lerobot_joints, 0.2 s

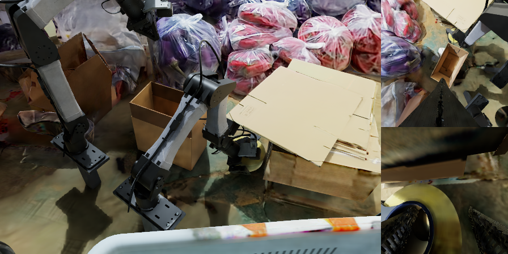R joints -2 148 62 28 34 61, 431 -268 36, 42 -57 -70, -90 -38 -23, 94. L joints -13 87 109 -86 11 37, 303 61 510, 37 -28 -88, -77 -63 -12, 0. Camera -252 -512 929, 55 44 -71, 62 -79 0
{"right_j1.pos": -1.8, "right_j2.pos": 147.9, "right_j3.pos": 61.9, "right_j4.pos": 28.1, "right_j5.pos": 33.5, "right_j6.pos": 60.7, "right_grip.pos": 100, "left_j1.pos": -12.6, "left_j2.pos": 87.3, "left_j3.pos": 109.2, "left_j4.pos": -86.0, "left_j5.pos": 11.5, "left_j6.pos": 37.2, "left_grip.pos": 0}

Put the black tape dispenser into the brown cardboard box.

{"right_j1.pos": -2.1, "right_j2.pos": 146.7, "right_j3.pos": 58.2, "right_j4.pos": 24.5, "right_j5.pos": 33.2, "right_j6.pos": 61.4, "right_grip.pos": 100, "left_j1.pos": -12.6, "left_j2.pos": 87.3, "left_j3.pos": 109.2, "left_j4.pos": -86.0, "left_j5.pos": 11.5, "left_j6.pos": 37.2, "left_grip.pos": 0}
